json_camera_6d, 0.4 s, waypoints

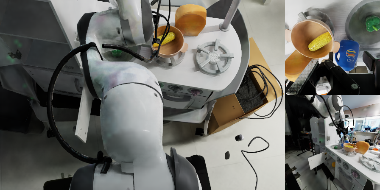R -6 -225 989, 14 10 98, -97 -16 16, 64. Camera 1268, 0 -33 -94
{"arm": {"position": [-0.006, -0.225, 0.989], "rotation": [-0.178, 0.981, -0.076, -0.974, -0.165, 0.156], "gripper": 0.064}}

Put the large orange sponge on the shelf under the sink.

{"arm": {"position": [0.084, -0.269, 0.983], "rotation": [-0.788, 0.588, 0.180, -0.561, -0.807, 0.183], "gripper": 0.080}}
